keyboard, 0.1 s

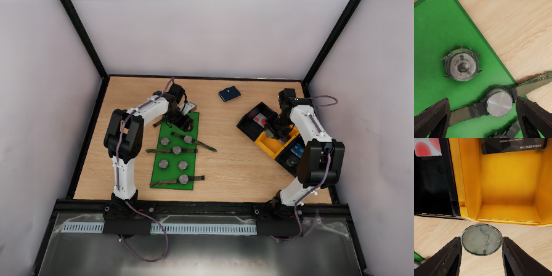R 307 846 518, -13 98 15, 65 19 -73, 39. L -72 903 583, 35 93 10, 74 -21 -63, 64. Camera 972, 3 87 50, 100 -3 0

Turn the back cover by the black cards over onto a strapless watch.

R> a22 r5 w1 i4 q1 j5 x6 L> d1 r3 s6 i2 e1 l4 z12
